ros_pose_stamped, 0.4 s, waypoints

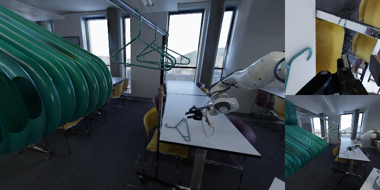R 686 -155 236, 80 33 -51, 36 42 84, 31. Camera 138 657 681, 79 -54 -29, -56 -83 1
pose: {position: {x: 0.6861, y: -0.1553, z: 0.2362}, orientation: {x: 0.386, y: 0.777, z: 0.376, w: 0.326}}
gripper: {position: 0.0313}

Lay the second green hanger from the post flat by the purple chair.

pose: {position: {x: 0.6419, y: -0.0390, z: 0.3885}, orientation: {x: 0.347, y: 0.674, z: 0.594, w: 0.271}}
gripper: {position: 0.0316}
